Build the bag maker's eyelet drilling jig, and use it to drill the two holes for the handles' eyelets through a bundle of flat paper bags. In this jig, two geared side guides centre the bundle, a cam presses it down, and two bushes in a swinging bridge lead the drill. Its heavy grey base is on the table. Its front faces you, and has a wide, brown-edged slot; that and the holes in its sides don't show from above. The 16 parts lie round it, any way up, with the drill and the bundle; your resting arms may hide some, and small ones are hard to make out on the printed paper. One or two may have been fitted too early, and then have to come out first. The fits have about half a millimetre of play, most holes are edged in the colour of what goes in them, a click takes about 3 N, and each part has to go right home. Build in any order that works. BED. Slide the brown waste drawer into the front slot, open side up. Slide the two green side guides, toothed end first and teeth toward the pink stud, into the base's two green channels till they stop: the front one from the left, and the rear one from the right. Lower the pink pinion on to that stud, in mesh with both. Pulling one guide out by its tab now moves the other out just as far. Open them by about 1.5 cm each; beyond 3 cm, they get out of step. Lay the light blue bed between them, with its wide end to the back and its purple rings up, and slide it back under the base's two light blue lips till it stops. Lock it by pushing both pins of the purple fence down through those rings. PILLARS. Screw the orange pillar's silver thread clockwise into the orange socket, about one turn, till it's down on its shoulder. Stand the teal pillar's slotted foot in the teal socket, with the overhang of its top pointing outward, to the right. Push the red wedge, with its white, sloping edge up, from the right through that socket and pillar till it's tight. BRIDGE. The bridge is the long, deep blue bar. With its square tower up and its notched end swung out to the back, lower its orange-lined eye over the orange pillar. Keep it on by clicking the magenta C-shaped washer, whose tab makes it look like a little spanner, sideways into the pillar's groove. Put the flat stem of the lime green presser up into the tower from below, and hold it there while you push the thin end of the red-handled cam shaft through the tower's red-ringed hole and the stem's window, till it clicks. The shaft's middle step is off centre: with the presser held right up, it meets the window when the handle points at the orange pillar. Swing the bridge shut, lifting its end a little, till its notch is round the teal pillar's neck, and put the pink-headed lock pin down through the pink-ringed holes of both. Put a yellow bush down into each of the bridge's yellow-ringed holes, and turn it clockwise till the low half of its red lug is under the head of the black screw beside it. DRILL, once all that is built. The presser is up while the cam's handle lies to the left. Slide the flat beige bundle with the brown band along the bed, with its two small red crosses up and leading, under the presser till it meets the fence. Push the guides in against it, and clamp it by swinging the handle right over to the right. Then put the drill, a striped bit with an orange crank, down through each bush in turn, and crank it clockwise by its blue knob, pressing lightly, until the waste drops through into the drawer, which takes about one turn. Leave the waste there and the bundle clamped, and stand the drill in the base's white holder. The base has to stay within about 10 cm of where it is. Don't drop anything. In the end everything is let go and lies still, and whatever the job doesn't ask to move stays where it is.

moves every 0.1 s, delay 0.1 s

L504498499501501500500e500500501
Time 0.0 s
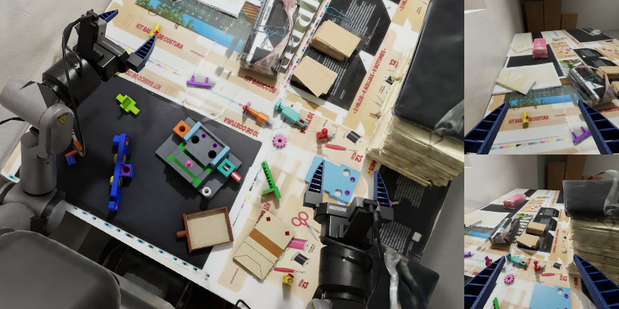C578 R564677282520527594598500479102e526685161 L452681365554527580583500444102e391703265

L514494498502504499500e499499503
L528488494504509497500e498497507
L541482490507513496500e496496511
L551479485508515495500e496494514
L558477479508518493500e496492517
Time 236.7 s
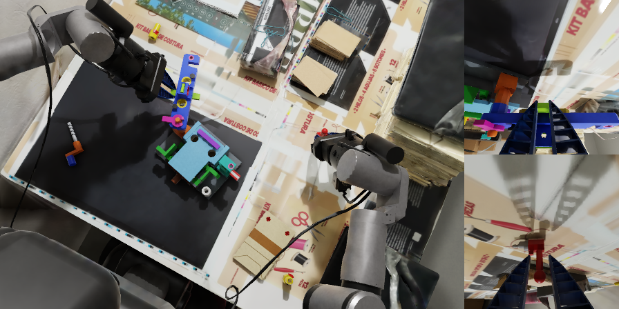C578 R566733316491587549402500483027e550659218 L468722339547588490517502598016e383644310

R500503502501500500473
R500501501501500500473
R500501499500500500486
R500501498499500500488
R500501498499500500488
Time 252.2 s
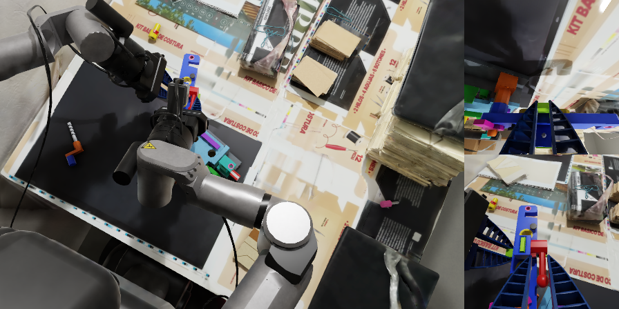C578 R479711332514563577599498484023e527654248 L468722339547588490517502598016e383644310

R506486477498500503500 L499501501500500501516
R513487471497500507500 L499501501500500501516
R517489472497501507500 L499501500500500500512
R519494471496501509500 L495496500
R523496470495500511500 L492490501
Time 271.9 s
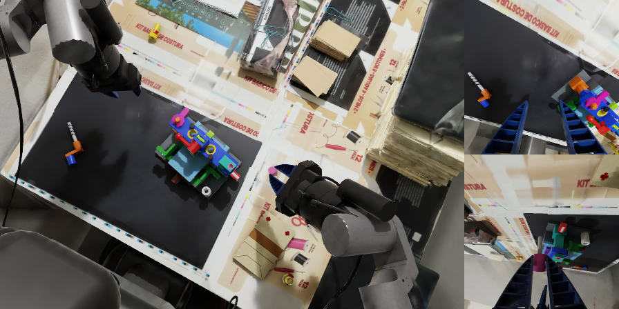C578 R526704285461579547443520420017e560634187 L442703330507600494600494506046e379629309

R470487508502503512490e500511500
R472490507501503512490
R471490507502502512490
R474491506501502511490
R482493505501502507490
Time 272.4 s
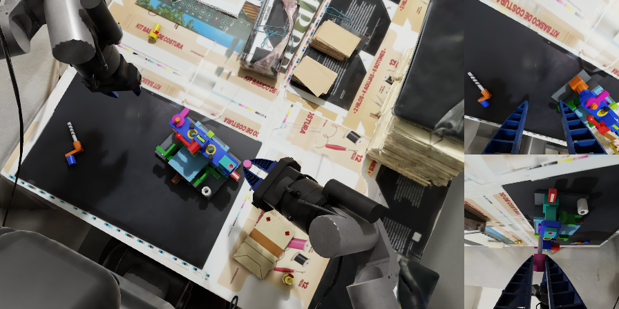C578 R511699288447568551436507424017e560638187 L442703330507600494600494506046e379629309

R488500505501501505490
R491506503501501504490
R492508503500501504490
R494507502
R495505502501500502490
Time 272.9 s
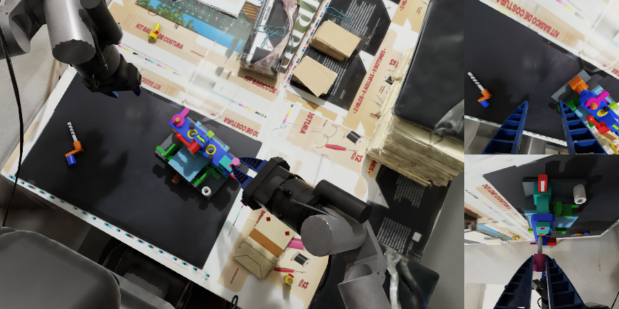C578 R506700290443563552434502425017e559643188 L442703330507600494600494506046e379629309

R496504502
R496505502500501502490
R496504503500501502490
R496504502
R498501502
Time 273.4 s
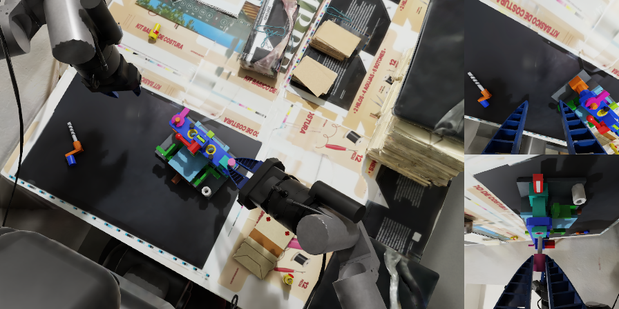C578 R503703290441562553433500425017e559645188 L442703330507600494600494506046e379629309

hold
R500498502
R500498502
R500498502
R500498501
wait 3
R501501500502501499490
R501502500504502497490
R500506498503501498490
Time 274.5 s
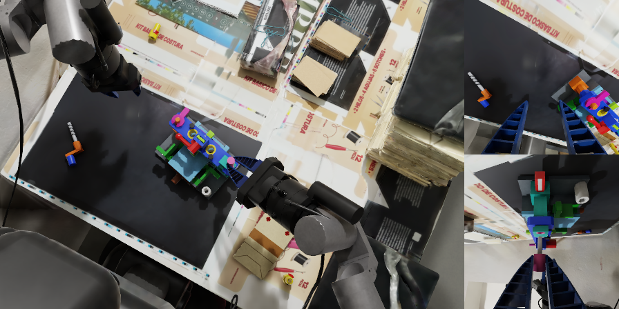C578 R503703291443561555432503426017e559646188 L442703330507600494600494506046e379629309

R499507497
R500507498
R500506499
R499505499
R500504499
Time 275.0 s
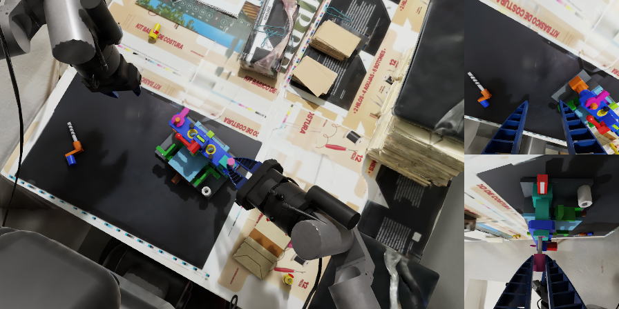C578 R503705291443560557432505427017e559646187 L442703330507600494600494506046e379629309

R500504498
R500504498
R500504498
R500504498
R500504498
R500504498
R500504498
R500504498
R500504498
R500504498
R500504498
R500502498
R500500498
R500498498
R500496499
R500496499
R500497500
hold
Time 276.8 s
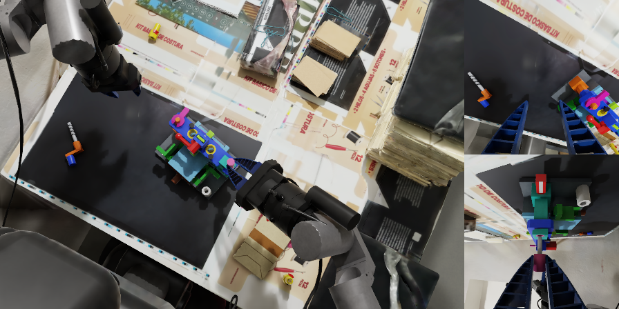C578 R503704290443560556432504427017e559645187 L442703330507600494600494506046e379629309

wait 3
R500499499500501501490
R500500498
R500504498
R500505499
R500505499
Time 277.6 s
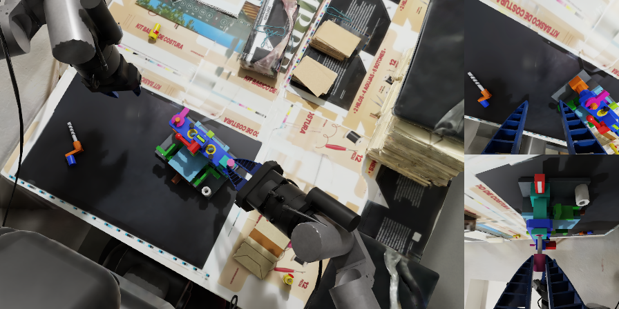C578 R503704290443560557431504427017e559645186 L442703330507600494600494506046e379629309

R500506499
R500505500
R500504499
R500502499
R500502499
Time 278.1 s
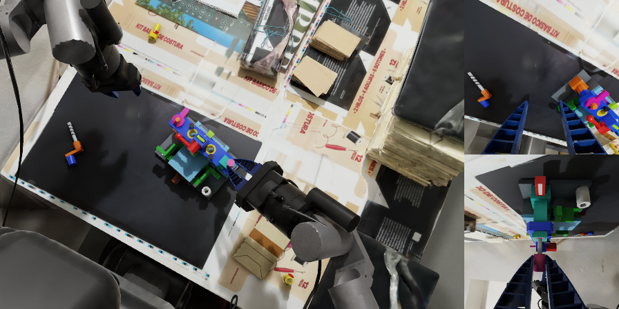C578 R503705290443560557431504427017e559646186 L442703330507600494600494506046e379629309

R500502499
R500502499
R500502499
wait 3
R500505500
R499509501
R500509502
R500506502
R500505501
R500506501
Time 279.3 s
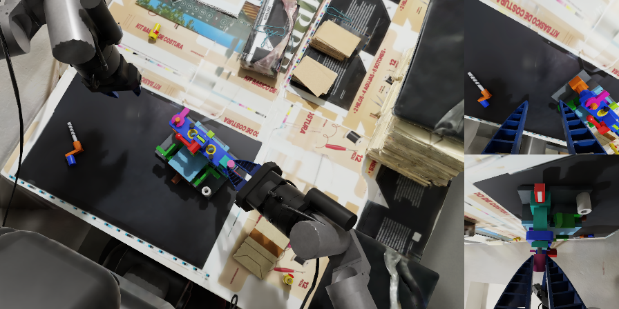C578 R503709290443560556431503427016e558649187 L442703330507600494600494506046e379629309

R500504501
R500502501
R500502501
hold
hold
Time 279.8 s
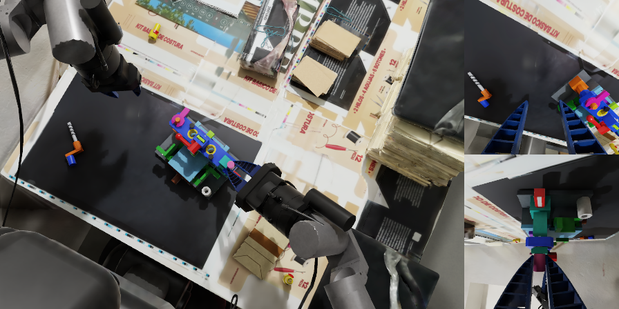C578 R503711290443560557431504427016e558650187 L442703330507600494600494506046e379629309

hold
hold
R500500501501500500516 L514503506503501499492
R500500501501500500516 L528506512506502498492
R500499501500500501512 L534506513506503497494
R505493498 L530508517508504497500
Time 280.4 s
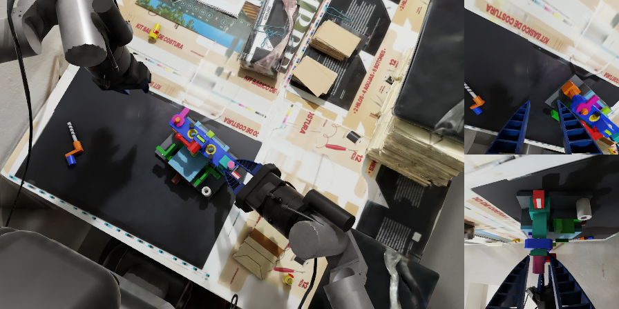C578 R503712290443560557431503427030e558650186 L449704333508600500600492504039e384631310

R509489493 L527510522511504497500
R510490492 L522510519510504498500
R513489486502496494500 L516512522512505498500
R517485480504491488500 L512515528515506497500
R512489486503494492500 L505512516509504499500
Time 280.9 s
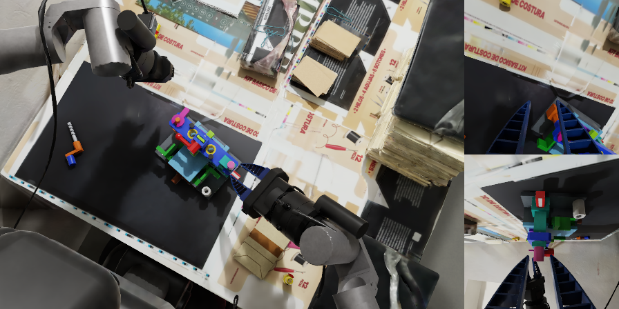C578 R508707285444561555435508425031e558646183 L461709345515597519599486494038e391633311

R509493489503493492500 L501513516509504499500
R509494485503489488500 L502514525515506498500
R512491485504488485500 L498519529517506498500
R511492485505487486500 L497519529517506499500
R510493486504486486500 L494519529516505500500
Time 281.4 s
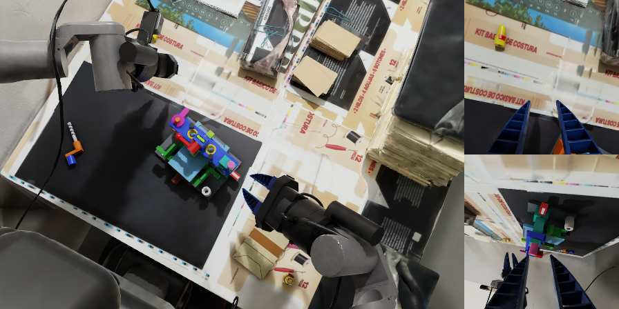C578 R513704278448569550453525416031e559636179 L463716358521589541597486480038e388638311

R510494485503486487500 L494519528517505500500e491521498
R509492487504485487500 L489519527517506500500e488522497
R510492487504486487500 L485520525516506500500
R506494493502491492500 L486513516509502501500
R505495494502493494500 L479511510506501501500
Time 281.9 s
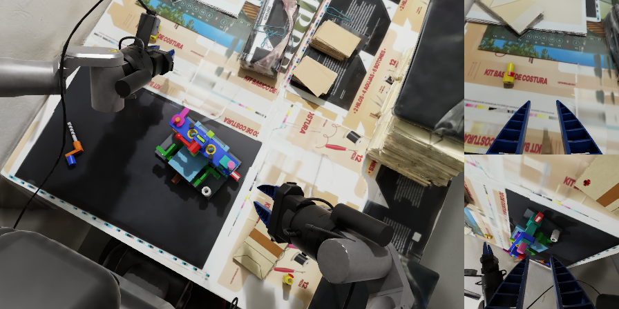C578 R518702271453578542481537409031e558629177 L459724372527573563594493468038e383646310

R505495493502491493500 L476507513508502500500
R505496491502491493500 L469511512508501501500
R503496495502494495500 L480508507505501501500
R501497498500497498500e500502499 L486508507503501501500
Re500505500 L489507509503501500500
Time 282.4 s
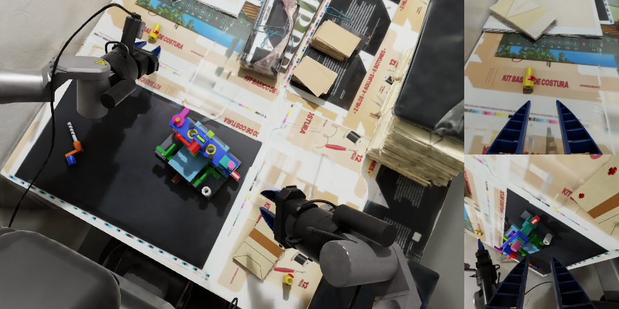C578 R520700267457582538496540409031e558626177 L450727377528565570594497465038e377649308

R499499501 L487508509
L489507507501500500500
L492505506
L493505505501499501500
L493504505502499501500
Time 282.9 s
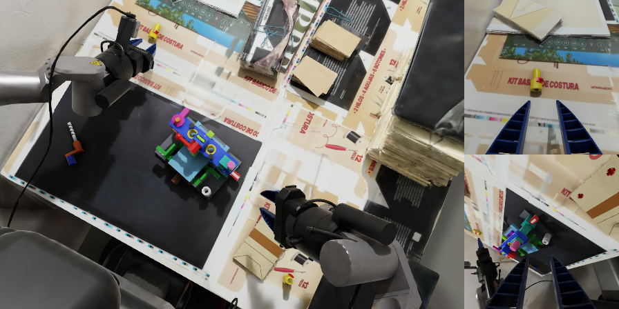C578 R520700267456582538496540409031e558627177 L446730381529563572593498464038e375651307

L494505504
L494505504501500500500
L497503503
L499502501
hold
